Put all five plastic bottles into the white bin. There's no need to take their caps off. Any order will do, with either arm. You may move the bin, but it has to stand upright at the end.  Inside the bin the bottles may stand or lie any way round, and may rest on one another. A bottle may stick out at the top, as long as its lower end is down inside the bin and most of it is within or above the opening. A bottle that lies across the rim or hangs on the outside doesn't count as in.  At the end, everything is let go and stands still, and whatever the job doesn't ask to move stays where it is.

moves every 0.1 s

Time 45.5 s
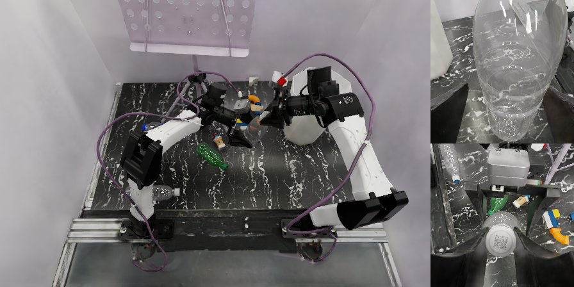C559 R534650363414543525529502596030 L532679366592518466467492406092

R527520490495508490490 L433493510477483510500
R541526482492512484490 L423491501469475513500
R551528475490515481490 L420492494465471515500
R553505479498520484490 L424502484461467517500
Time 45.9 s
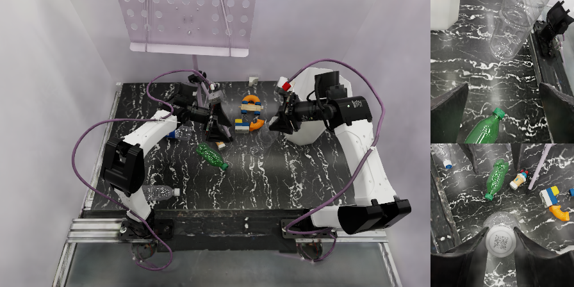C559 R543654360422554532540503592030 L508679369596523486495464407092

R554484484505523488490 L430509481459466518500
R546447497518524496490 L436517477458465519500
R537417507528523503490 L439522474457464518500
R527400517534519507490 L441524472458463517500
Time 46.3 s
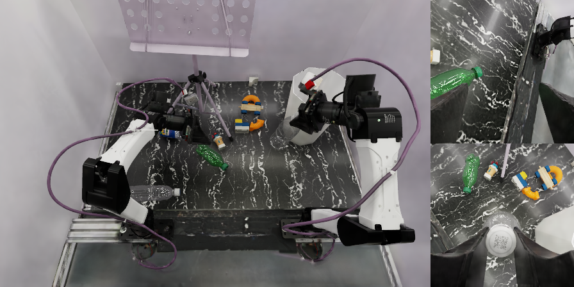C559 R556643358433552554557489581030 L490681365593536505528438427092

R521396524535517510490 L441525470459461517500
R529406539535517506490 L442525470460460516500
R538415550534519502490 L443525469461459515500
R553448562524523496490 L443526469462458514500
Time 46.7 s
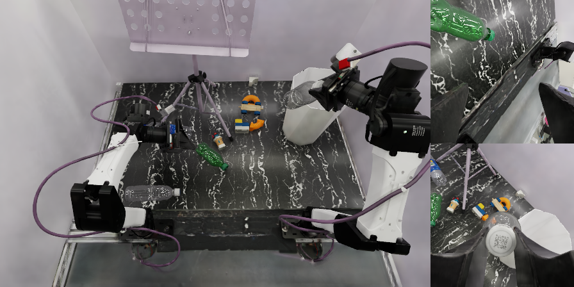C559 R565612365444522580572464560030 L470688357578557526562425478092

R562475568516525492490 L444527468463458514500
R558505564505523493490 L445527467464457514500
R552521555499519494490 L446528466464457514500
R535518536499513495490 L447528465465456514500
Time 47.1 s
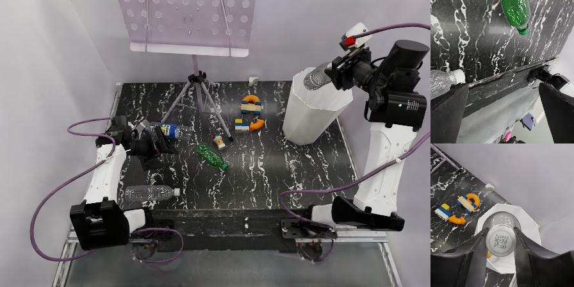C559 R580616383462524589580461545030 L453695350556575534570435530092

R521504518503508496490 L447527464466456514500
R511494509505505496490 L447527463467456513500
R508492507505504497490 L447527463467455513500
R507493506505503497490 L447527462468455513500
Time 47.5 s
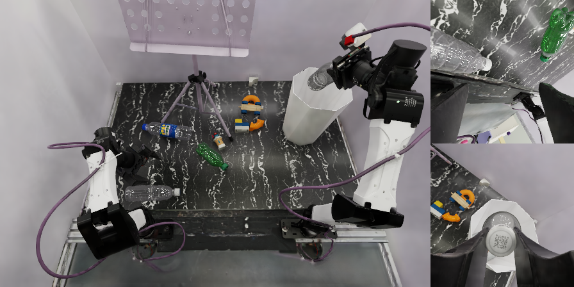C559 R583617385465525590581460543030 L436702342531590530552457574092

R506494505504503498490 L448527462468455514500
R505495505504502498490 L449526461470456513500
R504496503502502499490 L451526462471457512500
R502498501 L460524465474464508500
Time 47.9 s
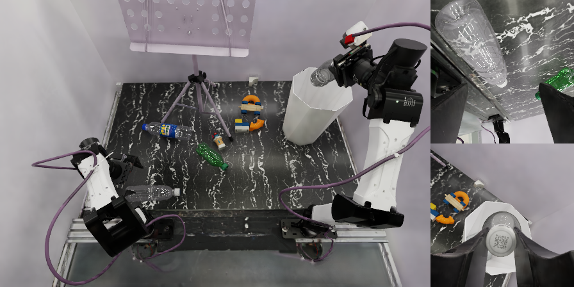C559 R584616387467523592581457540030 L421708334510598515516483597092

L470522469477470504500
L484515477484482502500
L493509484490490501500
L499504489494496501500
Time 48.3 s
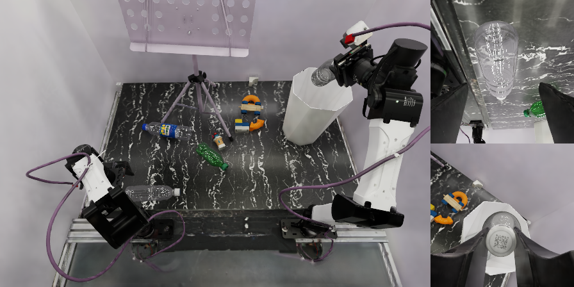C559 R584616387467522592581457539030 L415712329506600505496496600092

L501503492495498500500
L501502492495499500500
L501502492496499500500
L502502493496500499500
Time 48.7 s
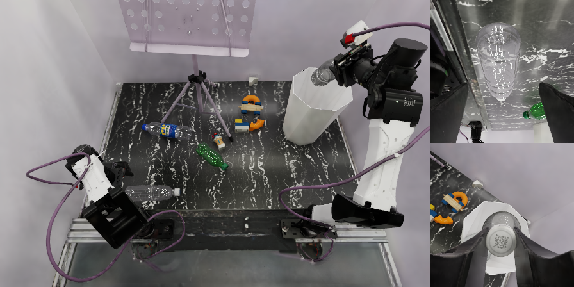C559 R584616387467522592581457539030 L414713329505600503495497600092

L503502494497500499500
L502501496
L501500498
hold
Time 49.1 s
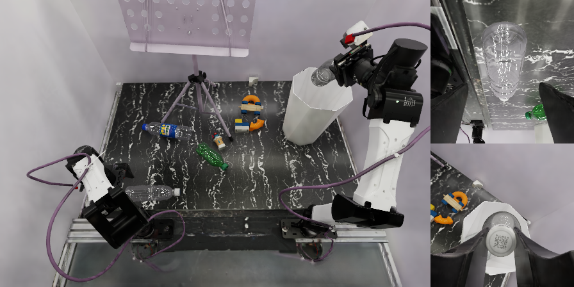C559 R584616387467522592581457539030 L415713327506600500495500600092

hold
hold
hold
R500516512495500503490 L500515505502500501500
R500531524490500506490 L500530508503500502500
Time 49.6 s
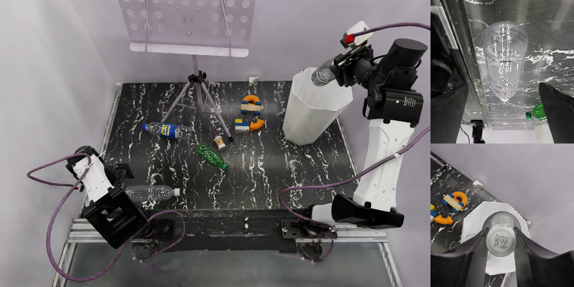C559 R584616387467522592581457539030 L415713327506600500495500600092

R501551536484500509490 L499540510504501503500
R502567546479501511490 L495541514506501504500
R502577547477501512490 L492534515506501505500
R501577542478502511490 L492529514506501504500
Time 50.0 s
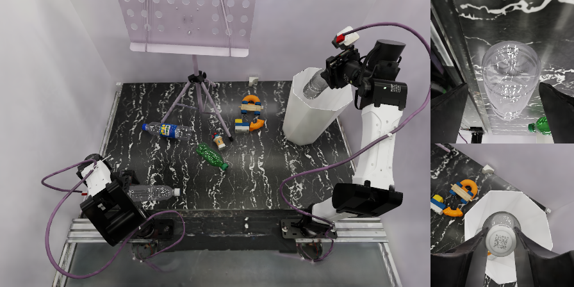C559 R586632396467535587585471544030 L417725326507600498494502600092

R501574535480502510490 L496522509504501502500
R501570532482503509490 L499518505502501501500
R502571530482503508490 L499511505
R502574529482503508490 L499506506503501502500
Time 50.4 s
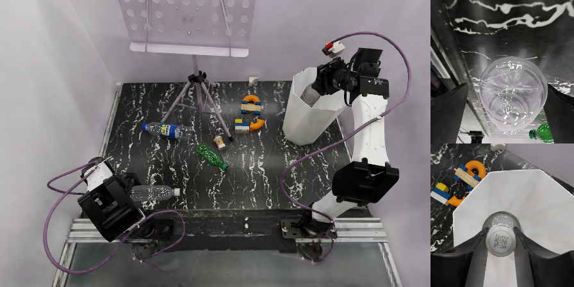C559 R587656405465552578588490546030 L417732326508600498494503600092

R502571527483502507490 L498502507503501502500
R501567524484502507490 L498501507503501502500
R500557521487501506490 L498501506503501502500
R500551518488501506490 L498501506503501502500
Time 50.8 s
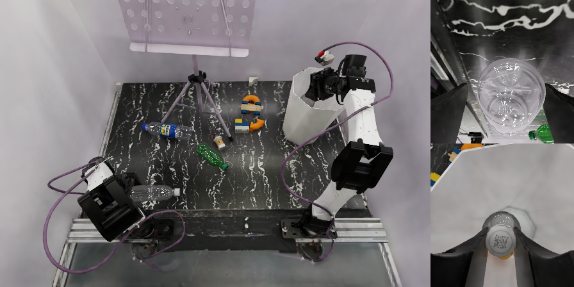C559 R589673411464561571589501545030 L417732326508600498494502600092

R500543514490501505490 L498501505
R499538512491501504490 L499500503
R498526508494500503490 L499500502
R497517506496500503490
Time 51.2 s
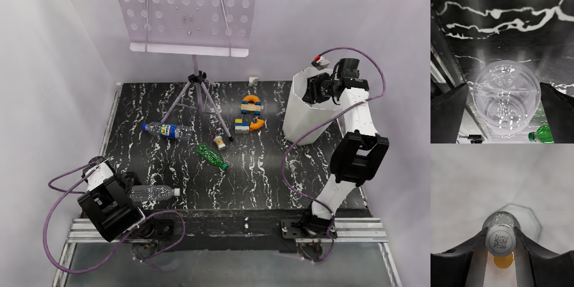C559 R589683414463566566590507543030 L417732327506600500495500600092

R498510504
R497508503
R497508503
R497508503
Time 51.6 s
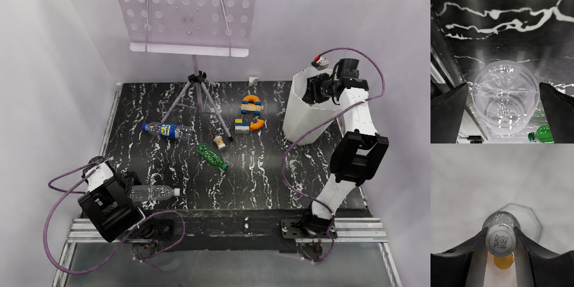C559 R589684414463566566590508543030 L417732327506600501495500600092

R498507503
R498506502
R497502501
R497498500
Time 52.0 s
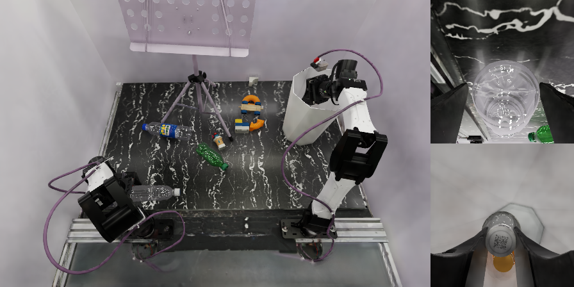C559 R589686415462567564590510542030 L417732327506600501495500600092

R498497500
R498497500
R498497500
R498497500
R499498500
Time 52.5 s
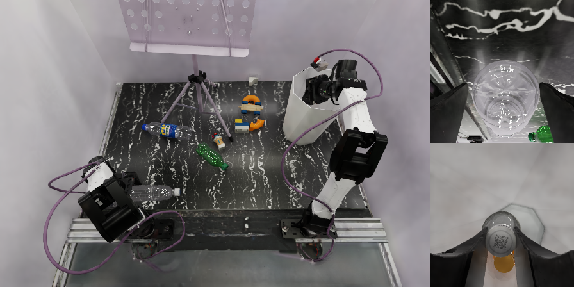C559 R589686415462566564590510543030 L417732327506600501495500600092

R499498500
R499498500
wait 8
R501498500501500499538 L500500500500500499460
R501498500501500499538 L501500500500500499460
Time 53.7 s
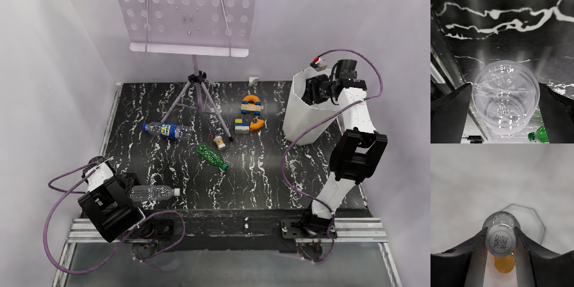C559 R589686415461566564590510543047 L417732327506600501495500600070

R501499500501500499535 L500500500500500500460
L501500500500500500460
L500500500499500500460
L500500500499500500460
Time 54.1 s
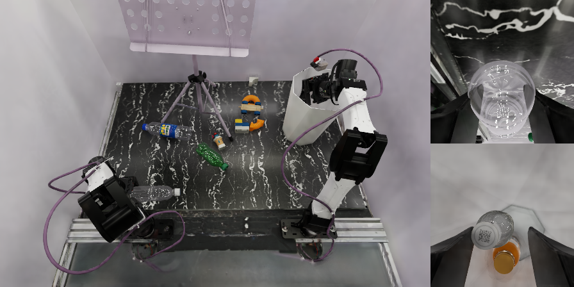C559 R589686415461566565590510543066 L417732327506600501495500600053

L500500500500500500460
R503489491498500502500 L512487503498498494490
R505479484496501505500 L525474507496496489490
R505461476493507511500 L546460522495495479490
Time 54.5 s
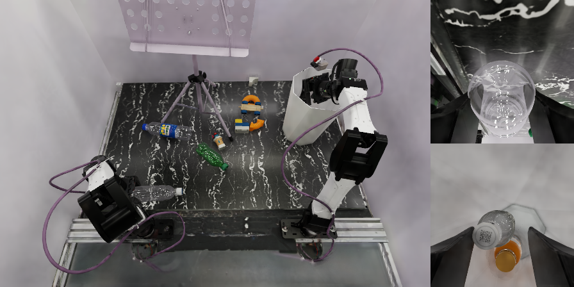C559 R589684414461566564589512543066 L420729328510599498495502600053

R504445470491512517500 L561450537495492472490
R494430468492518519500 L571449544494492467490
R483422466493521520500 L576451544492492466490
R461427464493519519500 L576451544492493468490
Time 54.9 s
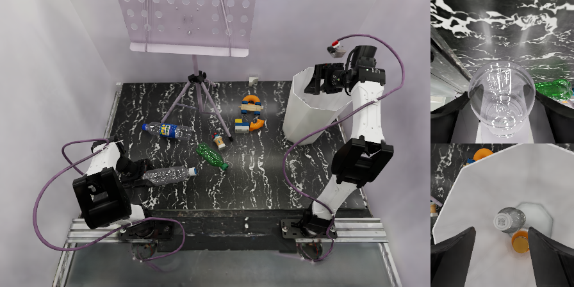C559 R588663409462561570592524530066 L439717340535593493498508600053

R448436462493518518500 L576451546492495469490
R435453460490516516500 L576450546492495470490
R431465460488516516500 L575450547492495471490
R433472463488516515500 L575450545491495471490
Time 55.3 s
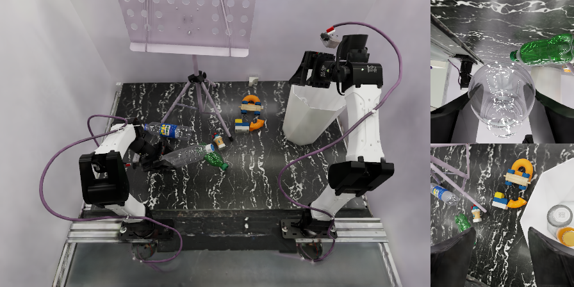C559 R565645398458556571590538523066 L461706353556582487503514599053

R435475465489517515500 L575448545490496471490
R435478467490515514500 L575448545490496470490
R434479468491514514500 L575447545489497470490
R437485469493508511500 L573448543490498471490
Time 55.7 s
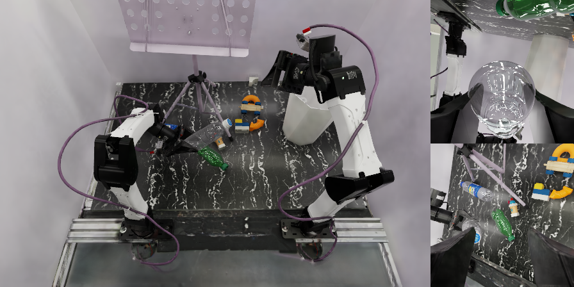C559 R539637386453555569584551518066 L482695366573566480508521598053

R441491470494503508500 L572448543491499472490
R467497483495504504500 L563456538494501476490
R489499495497506501500 L556463533497502480490
R505500505498508500500 L536473522498501485490
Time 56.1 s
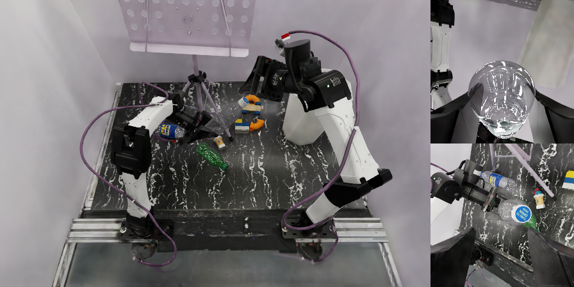C559 R525634378447554565581556519066 L501686376582551475514524596053

R510503508498508499500 L520480514499500489490
R509504507498507498500 L508483508499499492490
R508504507498506498500 L505485507500499493490
R507503506499505498500 L504486507501499493490
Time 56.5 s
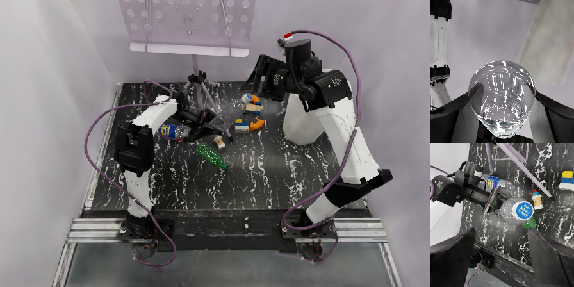C559 R526634379450554567582556515066 L504685377584549474515525596053

R505504506499503499500 L504487507501499494490
R502506505 L503488506501499494490
R500506503 L502491504501500496490
R498506502 L501496502
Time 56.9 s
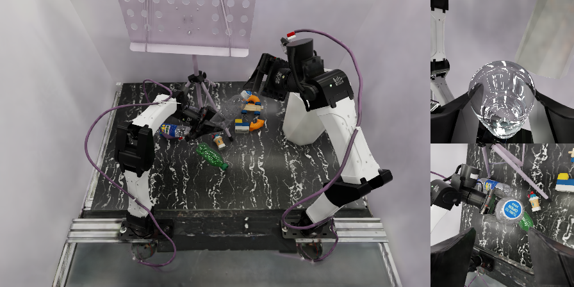C559 R527634380452555569582555513066 L505682378586545475516523596053

R498505501
R498504500
R498502499
R499502499
R499502499
R499502499
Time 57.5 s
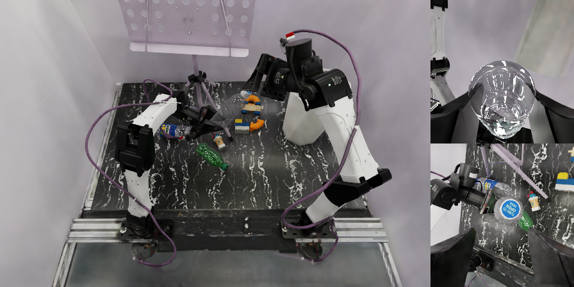C559 R527634380452555568582555513066 L505682379586544475516523596053

R499502499
hold
hold
R499498499
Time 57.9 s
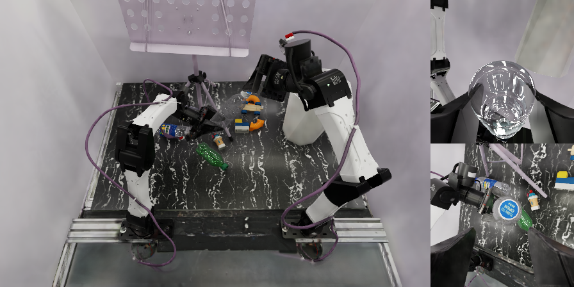C559 R527635380453556568583555512066 L505682379586544475516523596053

R499498499
hold
hold
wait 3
R497504507502500502500
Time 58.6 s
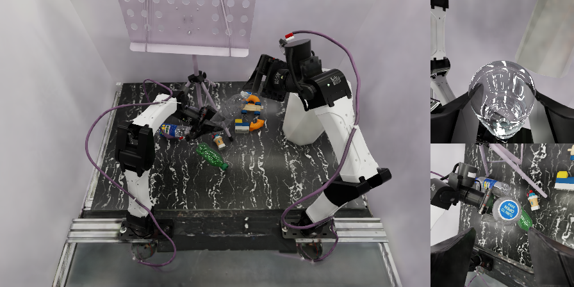C559 R527636380453556568583555512066 L505682378586544475516523596053

R493510513503501503500
R487518519504501504500
R483516521505501505500
R482511517506501504500
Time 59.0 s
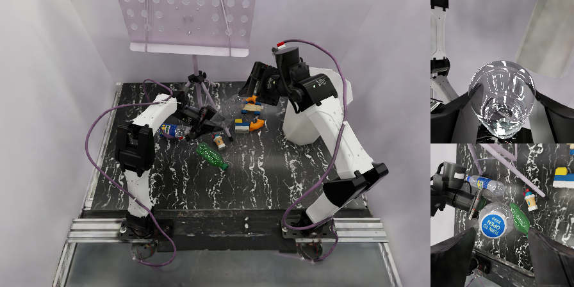C559 R525647385454559566583555509066 L505682378586544475516523596053

R482508511505500503500
R486501506505499503500
R493497505504500502500
R497493505504501502500
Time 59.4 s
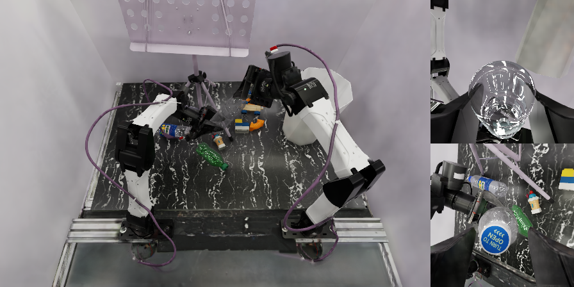C559 R521650386452559565582555511066 L505682378586544475516523596053

R499491504504501502500
R499492504504501502500
R499492503504501501500
R499493503503501501500
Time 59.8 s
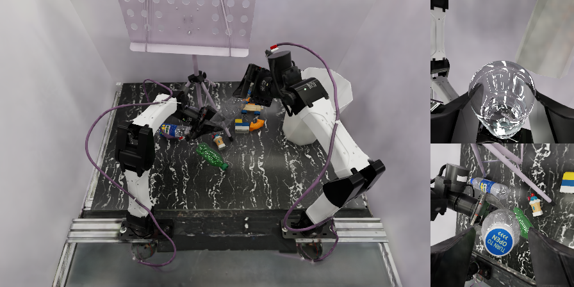C559 R521649387452557567582556512066 L505682378586544475516523596053

R500495501
R500497500
R500497499
R500498499
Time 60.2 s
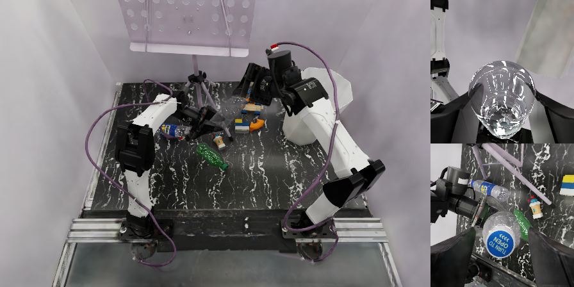C559 R521648387452556568582556512066 L505682378586544475516523596053

R500498498
R501498499
R501499499
R501498499
R501498499
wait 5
R501498499500500500460
R502497500500500500460
R502498500500500500460
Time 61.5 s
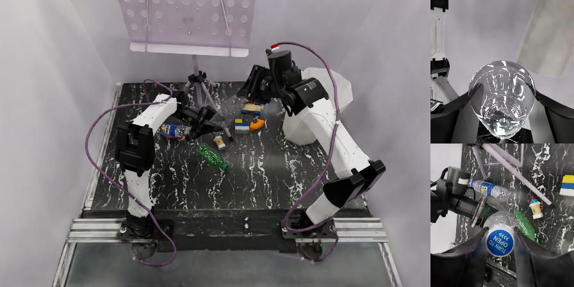C559 R521648387452556568582556512030 L505682378586544475516523596053

R501497499500500500470
R500497498500499500472
R500497498500499500473
R500498499500500500473
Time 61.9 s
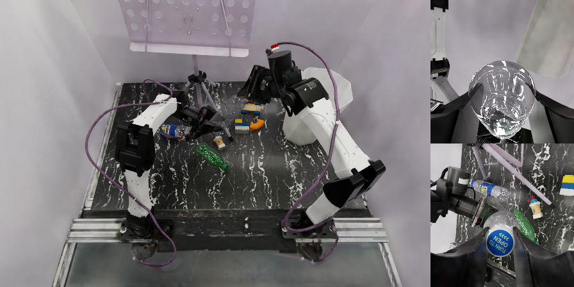C559 R521648387452556568582556512028 L505682378586544475516523596053

R500498499
R499498499
R500498499
R500498500
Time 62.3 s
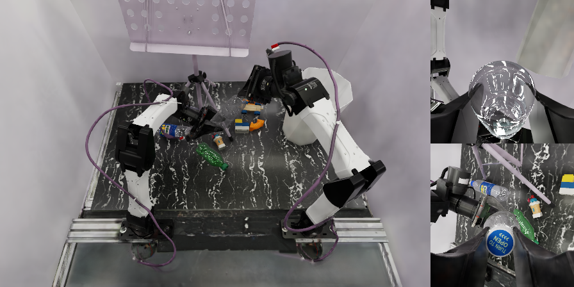C559 R521648387452556568582556512028 L505682378586544474517523596053

hold
hold
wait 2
L499501501500499500540
L499501501500499500540
